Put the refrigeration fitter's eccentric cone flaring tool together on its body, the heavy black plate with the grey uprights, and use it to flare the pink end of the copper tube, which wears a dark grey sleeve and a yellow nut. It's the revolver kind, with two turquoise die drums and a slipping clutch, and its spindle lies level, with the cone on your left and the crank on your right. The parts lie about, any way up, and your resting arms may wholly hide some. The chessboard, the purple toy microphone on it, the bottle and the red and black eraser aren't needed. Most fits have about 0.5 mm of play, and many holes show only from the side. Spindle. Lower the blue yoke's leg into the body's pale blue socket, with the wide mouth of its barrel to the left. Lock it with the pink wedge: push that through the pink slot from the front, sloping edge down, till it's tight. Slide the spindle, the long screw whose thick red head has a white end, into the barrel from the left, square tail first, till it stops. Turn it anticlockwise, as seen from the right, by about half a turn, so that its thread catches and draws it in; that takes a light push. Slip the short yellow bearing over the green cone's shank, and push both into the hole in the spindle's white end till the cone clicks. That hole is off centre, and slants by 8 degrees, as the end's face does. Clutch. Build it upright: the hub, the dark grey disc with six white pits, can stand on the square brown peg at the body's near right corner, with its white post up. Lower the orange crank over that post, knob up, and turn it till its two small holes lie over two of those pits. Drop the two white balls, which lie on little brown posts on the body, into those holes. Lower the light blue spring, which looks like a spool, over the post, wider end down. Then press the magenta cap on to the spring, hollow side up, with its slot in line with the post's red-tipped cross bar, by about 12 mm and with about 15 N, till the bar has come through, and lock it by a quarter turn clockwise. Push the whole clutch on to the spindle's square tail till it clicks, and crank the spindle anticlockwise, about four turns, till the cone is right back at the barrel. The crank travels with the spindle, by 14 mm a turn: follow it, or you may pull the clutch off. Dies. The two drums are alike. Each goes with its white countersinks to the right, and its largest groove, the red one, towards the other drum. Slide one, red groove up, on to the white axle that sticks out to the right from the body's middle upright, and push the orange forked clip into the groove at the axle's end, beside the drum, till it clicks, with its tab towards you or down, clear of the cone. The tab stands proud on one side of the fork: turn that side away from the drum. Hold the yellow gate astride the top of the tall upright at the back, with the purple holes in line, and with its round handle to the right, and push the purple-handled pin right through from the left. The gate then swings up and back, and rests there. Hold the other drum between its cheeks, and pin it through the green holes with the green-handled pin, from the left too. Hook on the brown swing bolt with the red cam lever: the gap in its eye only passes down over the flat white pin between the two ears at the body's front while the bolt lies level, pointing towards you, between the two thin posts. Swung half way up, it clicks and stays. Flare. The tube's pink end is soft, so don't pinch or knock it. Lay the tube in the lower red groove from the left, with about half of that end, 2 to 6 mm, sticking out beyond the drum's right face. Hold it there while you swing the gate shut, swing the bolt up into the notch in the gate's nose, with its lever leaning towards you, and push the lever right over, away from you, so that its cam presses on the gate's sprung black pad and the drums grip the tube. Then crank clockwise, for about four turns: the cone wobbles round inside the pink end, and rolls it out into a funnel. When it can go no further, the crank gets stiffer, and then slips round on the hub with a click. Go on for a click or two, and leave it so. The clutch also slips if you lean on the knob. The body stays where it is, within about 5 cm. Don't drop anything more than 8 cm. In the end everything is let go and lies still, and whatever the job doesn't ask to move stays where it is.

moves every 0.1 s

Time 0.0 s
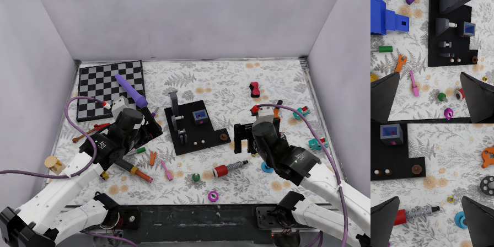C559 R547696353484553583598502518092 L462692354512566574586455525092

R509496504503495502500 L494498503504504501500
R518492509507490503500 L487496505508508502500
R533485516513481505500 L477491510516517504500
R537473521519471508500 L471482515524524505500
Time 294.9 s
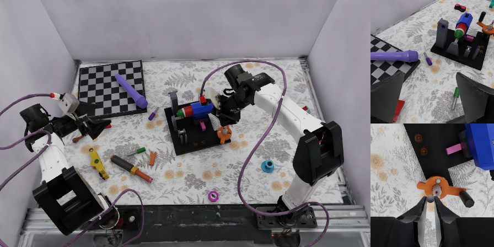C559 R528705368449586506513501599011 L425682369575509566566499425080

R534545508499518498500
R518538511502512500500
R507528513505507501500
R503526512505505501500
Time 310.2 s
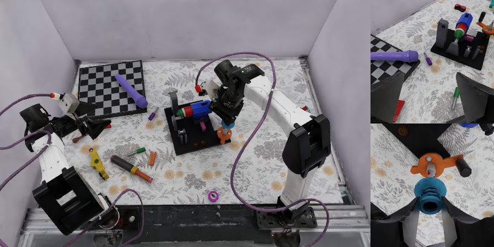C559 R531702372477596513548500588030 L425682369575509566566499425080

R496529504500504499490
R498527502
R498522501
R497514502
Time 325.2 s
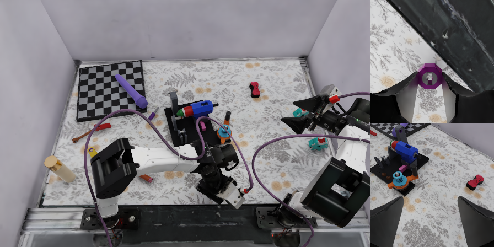C559 R581682369422508563563501578080 L520726310534588466433497426036

L505484502501500496490
L503491501
hold
L500503500
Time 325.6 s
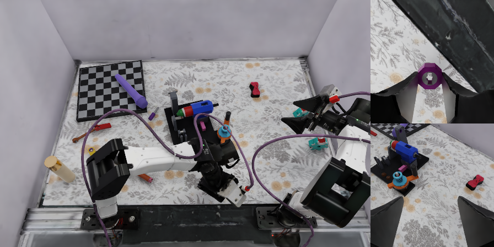C559 R581682369423508563563500578080 L521722310537587467433501426036

L499504500
L499504500
L500504500
L500504500
L500504500
L500504500
L500504499
L500504499
L497503501497495500490
L494502503495490500490
L490500505490481499490
L487498507486473499490
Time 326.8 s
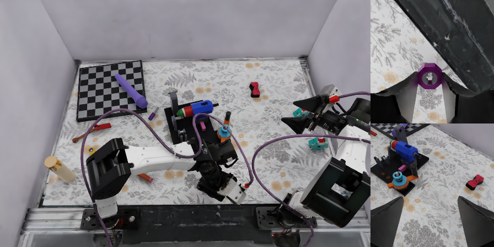C559 R581682369423509563563500578080 L519724311538586466440495420036

L487492510482467497490
L492483511481464495490
L495480511479463494490
L496480511478463494490
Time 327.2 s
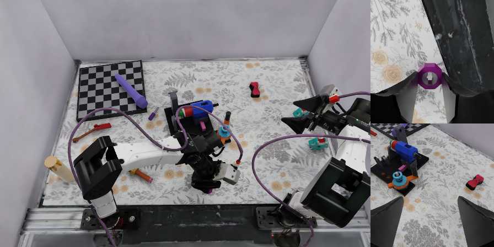C559 R581682369423509563563500578080 L515722315550580467470480407036

L496480512476464494490
L497479513475464494490
L498476516474465493490
L499475517473466493490
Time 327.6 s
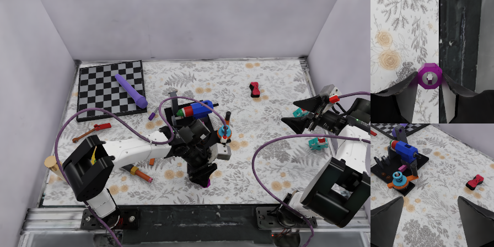C559 R581682369423509563563500578080 L513718321564571470504459409036

R497500500 L499473519472467492490
R494500500499499501500 L499472520471469492490
R487500498 L498470521470470491490
R480502495496498503500 L498468523470471491490
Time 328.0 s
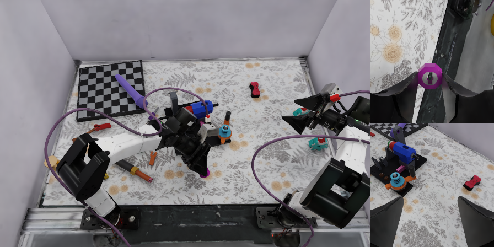C559 R582681370423508563564499577080 L512714328574562475527438426036

R470502493494497504496 L497466525469472490490
R464500494493496505495 L497464527468473490490
R453501494490496507491 L496462529467475489490
R444501493487496509494 L496462531467476489490
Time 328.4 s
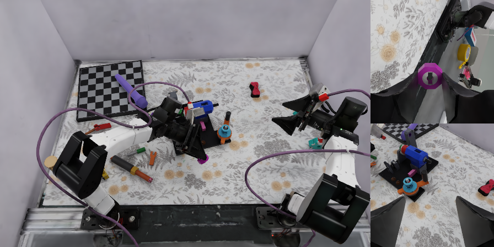C559 R572681368420509560560505580074 L510706338584550482540418458036

R436498493485497510491 L495462533466477488490
R433496493485498511494 L495462536465479488490
R434496494484499511491 L495462539464480488490
R434498495483500512494 L494463542463481488490
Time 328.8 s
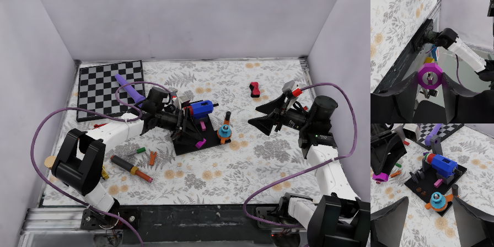C559 R550680364414509550551520584065 L508697348592537489537407498036

R435499497482501512495 L494461545463483487490
R436500497482502512500 L494457547465484486490
R438501498483502511500 L496460542471488487490
R440501499483503511500 L499465535476491489490
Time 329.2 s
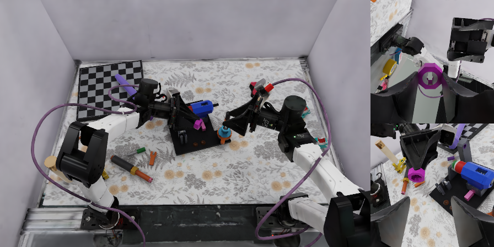C559 R525679361409509541541540582060 L505688363597524496524412541036

R451500501486504509500 L501473522485495492490
R460495503490504509500 L501481513493498495490
R478490506496505507500 L500487507498499496490
R489486508500505506500 L500490505
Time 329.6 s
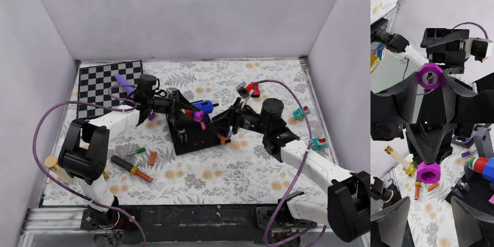C559 R514683360409511540539553575060 L506684366598520496519416551036

R495485506503504504500 L499493505
R496485505504503504500 L499495505
R496487503504502503500 L499496504
R496488501504501503500 L499498503
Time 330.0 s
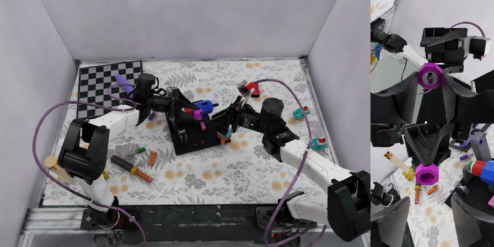C559 R514681361410509542540554574060 L505683367598518497517416551036

R497490501504500502500 L500498501
R498493500503500502500
R499495500
R499498500
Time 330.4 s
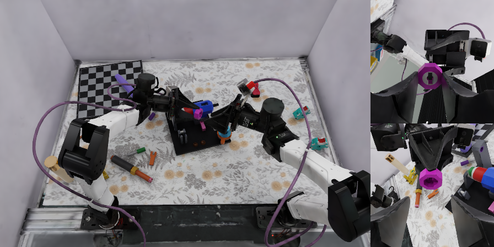C559 R513679361410506543539552575060 L505683367598518497517415550036

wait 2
R500502499
R501502499
R501502499
R501502499
R501502499
R501502499
R500502499
R491503504499501498500
R484503507498502497500
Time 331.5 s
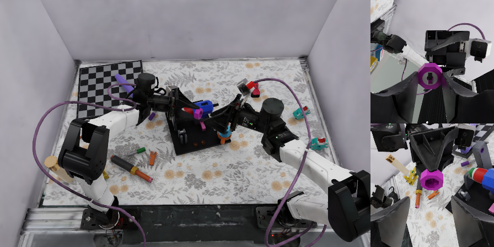C559 R512678361410506543539552576060 L505683367598518497517415550036

R483503508498502497500
R484504511498503498500
R488506513499504498500
R488505513499503498500
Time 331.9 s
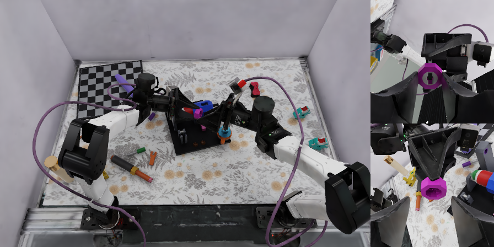C559 R507680363410509543541553574060 L505683367598518497517415550036

R490502510
R492498509
R492498508
R491499508
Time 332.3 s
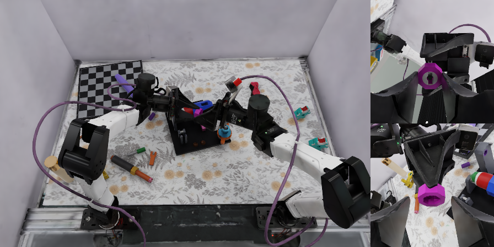C559 R505680364411509544542553573060 L505683367598518497517415550036

R489500508
R490499508
R492497507
R495496506
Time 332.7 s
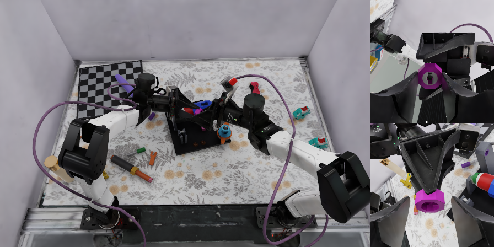C559 R502681366411511544542554573060 L505683367598518497517415550036

R497495505
R497495504
R497496504
R497496504
R498496503
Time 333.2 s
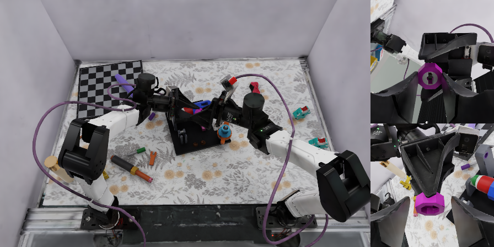C559 R502681366411510545543553573060 L505683367598518497517415550036

R499498502
hold
hold
hold
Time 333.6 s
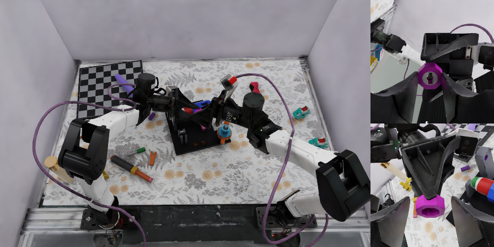C559 R502680367411509545542553573060 L505683367598518497517415550036

hold
R500500500500500500462
R500500500500500500462
R500500500500500500473
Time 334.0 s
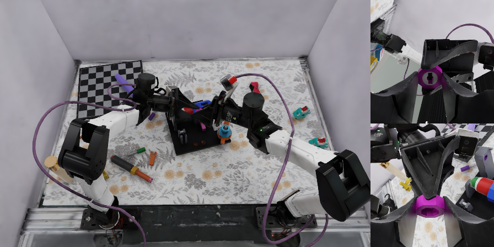C559 R502680367411509545543553573035 L505683367598518497517415550036

R500500500500500500488
R500500500500500500488
R500500500500500500488
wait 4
L500500501500500501524
L500500501500500500524
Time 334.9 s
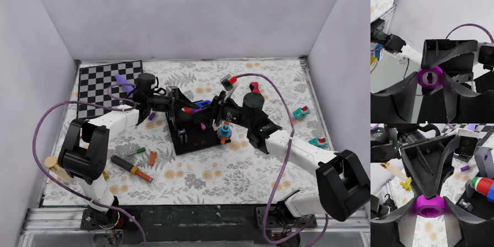C559 R502680367411509545543553573035 L505682367598518497517415551047

L500500501500500500520
L500502500
L500502500
L500502500
L500502500
L492501500
L484499500
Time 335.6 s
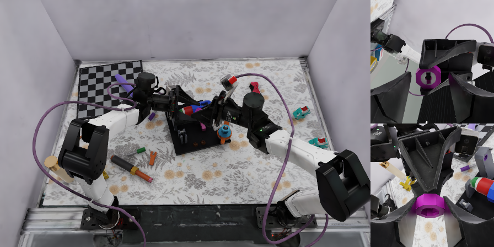C559 R502680367411509545543553573035 L505682368598518497517415550058

L478498500
L475496497
L479493493
L483490490501504499500
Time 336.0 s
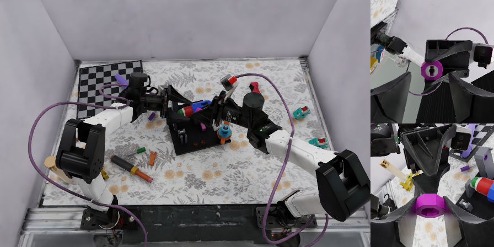C559 R502680367411509545543553573035 L498684370598520500517416552058

L488489489502504499500
L489488490502504498500
L489487491502503498500
L489487492501503498500
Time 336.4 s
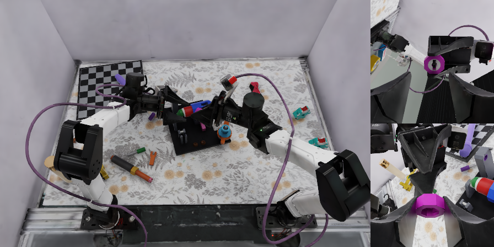C559 R502680367411509545543553573035 L496684369598520500517416552058

L488486493501503498500
L489486493501503498500
L492487492501503497500
L495488492501503497500
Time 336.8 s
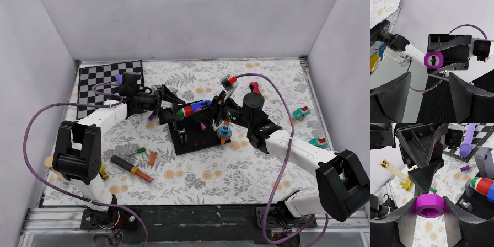C559 R502680367411509545543553573035 L493683370598521500518416552058

L497488491501504497500
L498489492501504497500
L498489492501503497500
L498489493501503497500
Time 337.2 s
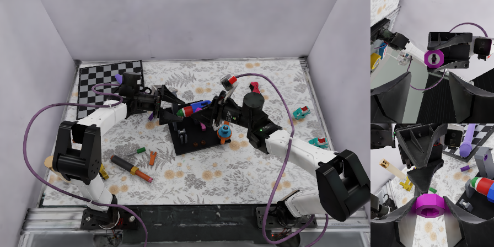C559 R502680367411509545543553573035 L493683369598520499518416551058

L498490494501502498500
L498492496
L499496498
hold
